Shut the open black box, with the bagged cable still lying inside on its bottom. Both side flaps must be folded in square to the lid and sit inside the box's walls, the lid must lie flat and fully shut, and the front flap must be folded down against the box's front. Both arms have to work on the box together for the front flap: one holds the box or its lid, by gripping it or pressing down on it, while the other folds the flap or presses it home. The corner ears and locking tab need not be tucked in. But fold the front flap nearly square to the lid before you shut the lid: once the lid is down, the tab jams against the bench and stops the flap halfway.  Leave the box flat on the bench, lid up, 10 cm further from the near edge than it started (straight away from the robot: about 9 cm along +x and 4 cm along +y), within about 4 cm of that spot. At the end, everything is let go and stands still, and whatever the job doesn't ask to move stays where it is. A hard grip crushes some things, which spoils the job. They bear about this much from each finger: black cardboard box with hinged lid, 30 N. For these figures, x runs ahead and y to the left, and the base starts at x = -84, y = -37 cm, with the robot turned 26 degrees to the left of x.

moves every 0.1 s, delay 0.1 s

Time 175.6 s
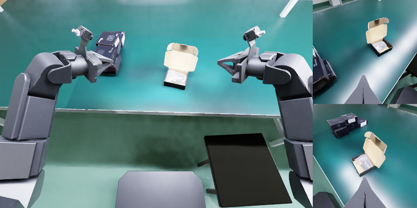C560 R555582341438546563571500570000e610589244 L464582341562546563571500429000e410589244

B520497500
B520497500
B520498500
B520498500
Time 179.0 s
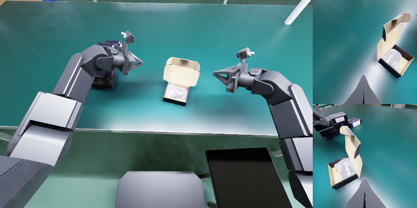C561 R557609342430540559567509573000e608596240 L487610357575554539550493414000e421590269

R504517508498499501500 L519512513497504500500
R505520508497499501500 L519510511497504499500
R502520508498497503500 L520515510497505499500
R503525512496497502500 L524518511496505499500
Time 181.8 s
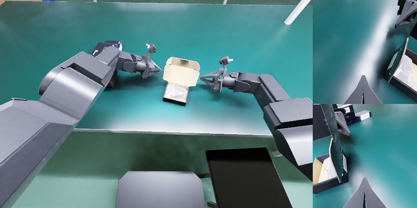C561 R552630354417535543551520584000e602587266 L507630365583552519533482407000e443569297

L501497501
L501497501
L501497501
L500497501
L500498501
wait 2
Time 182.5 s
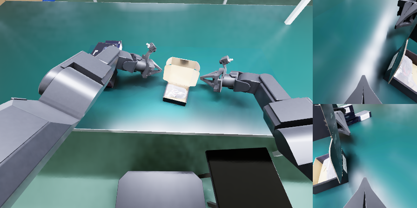C561 R552630354417535543551520584000e602587266 L507630366583552520533483407000e443569297

hold
L499501499
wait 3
R496499500 L504501497
R492499501 L508502496
R488498501501501501500 L513499494
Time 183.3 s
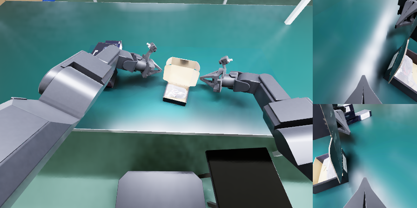C561 R551630354417536542551520584000e602587266 L507629366583553519532483407000e443570297

R488497500 L514504489
R490495494 L509507484
R493497488 L504505483e492523481
R496499486 L499502485
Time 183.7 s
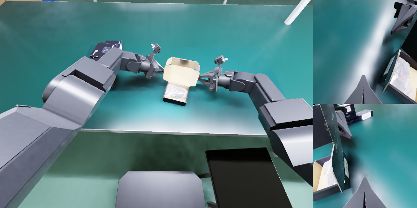C561 R547630354417537542551519584000e600589266 L512629363583552518531483407000e443574294

R497497488 L492502489
R497494491 L489501491
R498494492 L490501491
R499495492 L492502490
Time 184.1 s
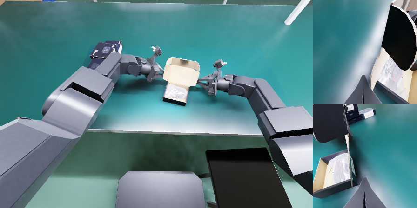C561 R546630350417537542551519584000e600592261 L513629359584552518531483406000e440580289

R499496491 L491503490
R500496494 L492504493
R500496494 L492503493
R500495493 L492502492
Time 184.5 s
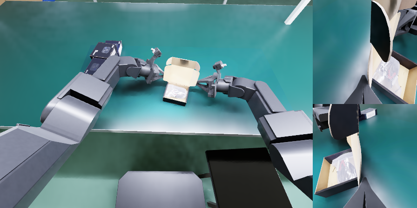C561 R545630347417537542551519584000e600594258 L512629357584551518530483406000e439583286

R500494493 L492502492
R500496493 L491504492
R500494494 L492502493
R500494495 L492502495
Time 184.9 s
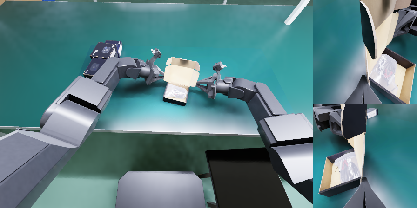C561 R544630346417537542551519584000e600595256 L512628355584551518530483406000e438585283

R501496496 L492504496
R502497498 L492504497
R502497499 L492504497
R502497498 L492504497
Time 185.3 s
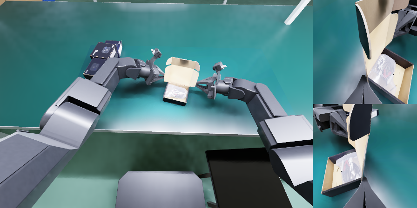C561 R543629345417536542551519584000e600595255 L512628354584551518530484406000e437586282

R502497498 L491505497
R502497498 L493505497
R502498499 L497501499
R501498500
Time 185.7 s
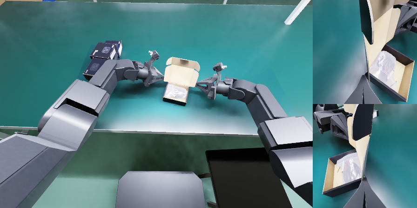C561 R543629345417535543551519584000e600596254 L510629353584552519532483407000e436587281

L500498500
hold
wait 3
R501499500500501499500 L500500499500501501500
R500499499501501498500 L500499498501501501500
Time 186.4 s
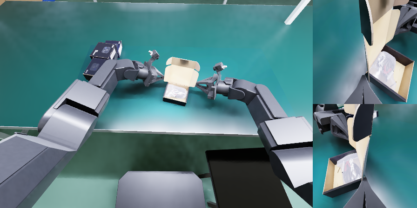C561 R544629345417535543552519583000e600596254 L510629354584551519532483407000e436587281

R497498497502500498500 L500499497502502501500
R496498497502500496500 L501499495503502502500
R494499497502501495500 L502500493503502503500
R492498497502501496500 L506500490503503502500
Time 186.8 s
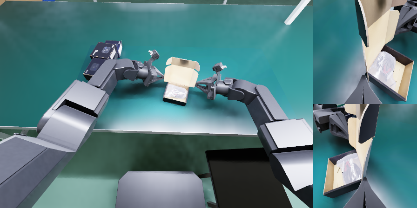C561 R543628344419537545553516583000e600597252 L510628353583551520531486406000e436588280

R493498497 L505500493502503501500
R491498499502500498500 L505500495502502502500
R489499501502500497500 L506500496502502502500
R487499499 L508500494502503502500
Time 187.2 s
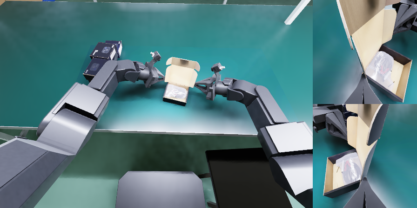C561 R542628344421539547555513583000e600598251 L511628351583552520530489405000e436589279

R487499500501500498500 L509501494502503502500
R489500500501500498500 L511500494502503501500
R491501499 L509500495
R493501499 L507501496
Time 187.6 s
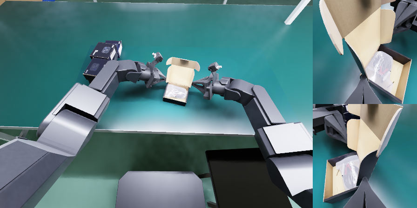C561 R540627344421540548555510583000e598598250 L512628351583553520528491404000e436589278

R495501500 L506501497
R495501499 L506501496
R495501499 L506501497
R495501499 L506501497
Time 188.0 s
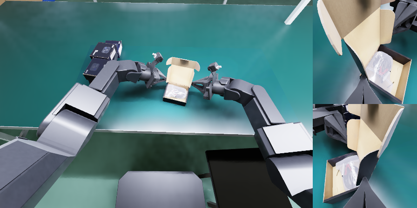C561 R539627344422540548555510583000e598599250 L513628350583553520528492404000e436589278

R496500499 L506499497
R498500500 L505498498
L503498499
L502499499
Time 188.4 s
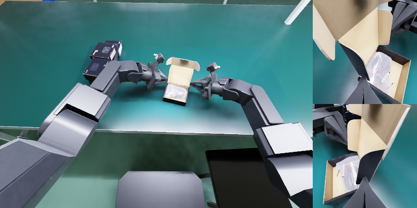C561 R539628344422540548555510583000e598599250 L514628350583553519527492404000e436589279

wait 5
R503499499 L496499501
R507500497 L491499501
R512500496 L485500504500499501500
R517501494 L480500505
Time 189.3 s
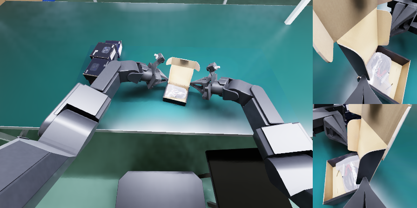C561 R538628344421540547555510583000e598599250 L514628349583553518527492404000e436589279

R522500495501501498500 L476500507501498502500
R523500495501501496500 L474500509502499502500
R518497503502499494500 L479494503504497503500
R514494512502498492500 L483490497505494504500
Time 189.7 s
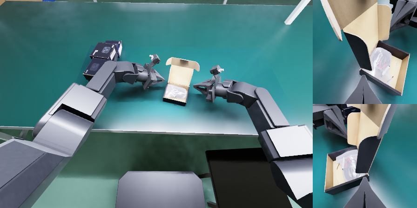C561 R543630341422542547555508583000e600598249 L509629350582554519527493404000e433590277

R514489527502497491500 L490479485507490501500
R516484540502497490500 L489479476505485501500
R516486531501499494500 L492482482504491499500
R513487522500499498500 L500480486506491495500
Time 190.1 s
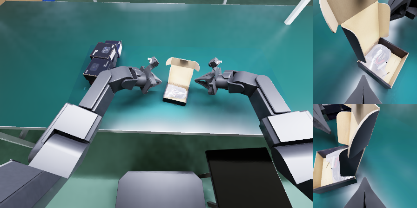C561 R545626350425549545551500586000e601593258 L506626343576556532540498409000e431598263

R509490518498497499500 L502479492507484494500
R505481524499496500500 L515484483506484493500
R499464532502495501500 L527493480504486493500
R499471523502497501500 L520489492504491494500
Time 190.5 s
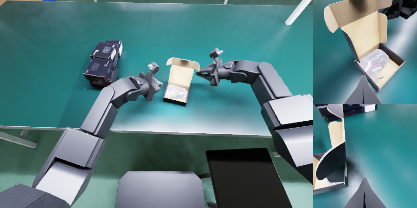C561 R546621357423551539546500589000e601587267 L509623338570549552559501419000e435606249

R494480514500498501500 L519488501504489496500
R493486507 L518495508503483498500
R494487506499499502500 L524496497501490495500
R493480508502499502500 L519499498500493497500
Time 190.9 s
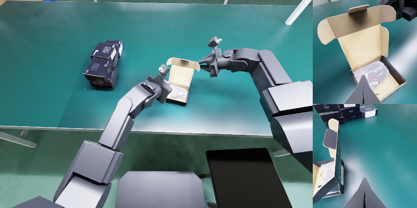C561 R543616361422552536543500590000e599583273 L518621338562543566573501431000e447611242

R494480508 L506501511501489501500
R492483506 L508502513500491499500
R492482505502500502500 L511505510499495498500e506497511
R494481505502500502500 L502507511499495501500e496495514
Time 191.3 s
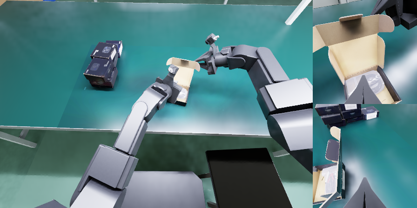C561 R540614362422552535542501591000e598583275 L524621341554541574581500441000e456612240

R497483505502501502500 L499505510500498503500
R498486504502501502500 L496499515501498502500
R497487503502500502500 L496498515
R498489503 L498499514501498502500
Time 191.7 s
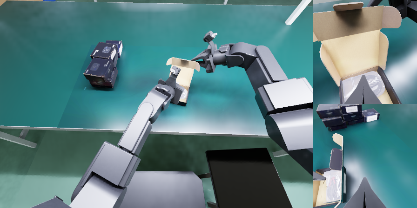C561 R538612362422552535542501591000e597584275 L525625342551543574583499444000e456611243

R498489502 L499498514e493494518
R499489502 L501496511e491493517
R500488503502501502500 L498495509503501502500
R501490503 L490498509
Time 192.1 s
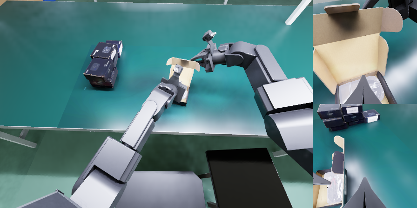C561 R537611362422552535541500591000e597584275 L527624344551542575583499444000e456610246

R501491502 L490500507
R501493502 L491499507
R501493502 L491498507
R501495501 L493497507
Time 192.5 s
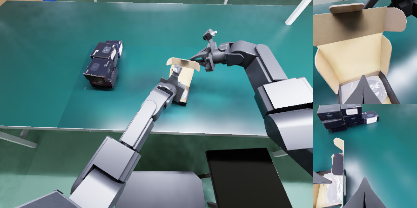C561 R537610362422551536542500591000e597584275 L527625345550542575583499445000e456610246

R501495501 L496496505
R501497501 L498497502
R501498500 L499499501
hold
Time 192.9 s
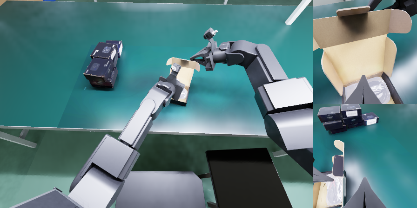C561 R537609363422550536542500591000e597584275 L525624346550542576584501445000e455610248

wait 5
R500499498 L500500504
R499499497 L501501507
R498498493 L502502509
R498498491 L503502509
R497497489 L504501506e496494513
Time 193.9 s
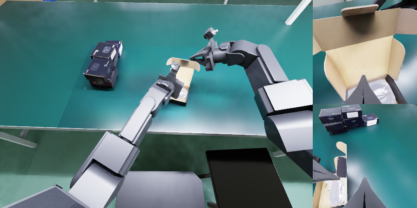C561 R536608361421550537542500591000e597585274 L525625349549542576584501445000e455609250

R498496489 L505501504e495494512
R499494489 L506500500501503502500
R499493488 L504502498
R499495487 L504502497
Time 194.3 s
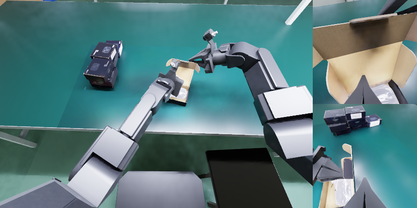C561 R535607357421550536542501591000e597588270 L525625352549542577584500446000e453607254

R499498485 L504501497
R498502483 L504500497
R498504483 L504500497e494496506
R498507484 L503500498e493496506
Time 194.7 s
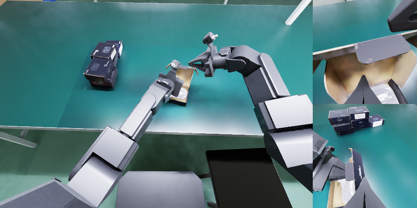C561 R533606351421550537542500591000e597591265 L526626351549542576584500446000e453607254

R499511486
R501512490
R502512493
R502504496
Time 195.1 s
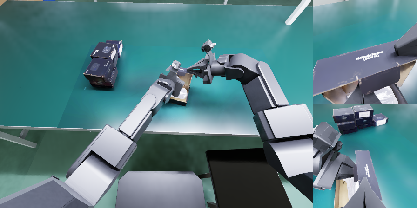C561 R532609347420548537542500591000e597594261 L526626351550542576583501445000e452607255

R502500497
R502491498 L497499490499498500514e491499497
R502483499 L492499481498497501506e488502488
R505487513 L488498469498498503507
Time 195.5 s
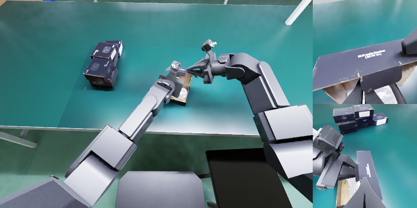C561 R532608346421550536542501591000e597594260 L525626351548543577585500447002e451607255

R509494526 L487501461497496501500
R512499532 L490505460496497500500
R511508533 L491505461496496501512
R509520529 L491502464496495502512
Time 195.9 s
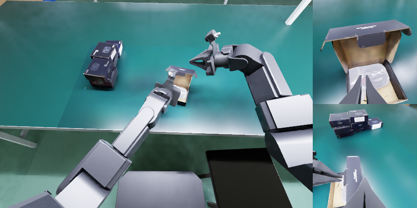C561 R535604354421548538542499591000e598590266 L519626339541548578588501453009e447610245

R507518520497500499500 L497502470497498500506
R501515509497500499500 L498505474497498500522
R499516503 L494508478497496501522
R498516501 L496509476496497500512
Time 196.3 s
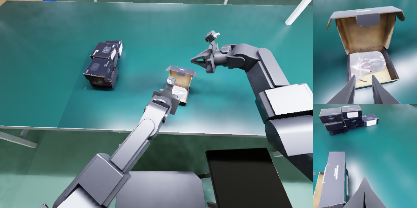C561 R537610360421548538543499590000e597586272 L517628330535551578591502458032e447612237

R498514501 L499510477496498501500
R498510500 L500504484
R497508498 L501503487498499499517
R497508497 L500504487498498499517
